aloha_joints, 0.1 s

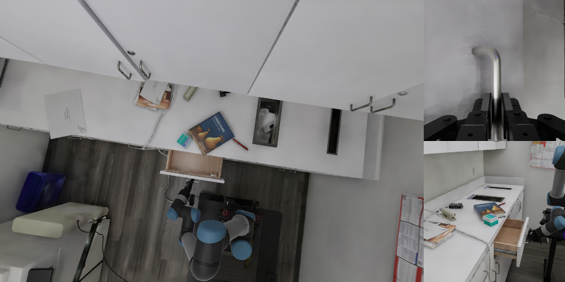R joints -273 -119 -133 -36 49 190, 313 355 -127, 65 -25 -72, -74 1 -67, 8. Camera 479 235 1349, 9 1 -100, 13 -99 0
[-4.757, -2.074, -2.316, -0.625, 0.849, 3.324, 0.10]

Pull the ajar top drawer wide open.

[-4.716, -2.057, -2.331, -0.661, 0.866, 3.373, 0.00]
